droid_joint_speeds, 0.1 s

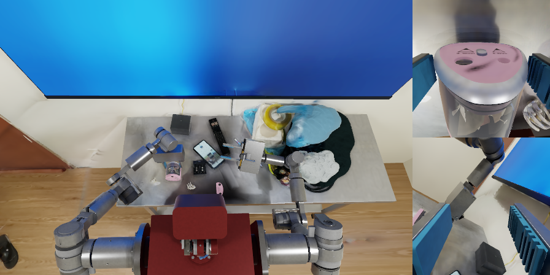R joints 125 -89 89 60 96 -80 57, 415 -108 245, 16 98 10, 78 -19 59, 48. L joints -130 -101 141 -57 -33 92 -48, 422 140 55, -12 -9 -99, 1 -100 8, 72. Camera -36 -6 1311, 44 -2 -90, -2 -100 1

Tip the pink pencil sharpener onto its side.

[0.00, 0.00, 0.00, 0.00, 0.00, 0.00, 0.00, 0.35, -0.22, -0.08, -0.09, 0.28, -0.13, 0.13, 0.09, 0.58]
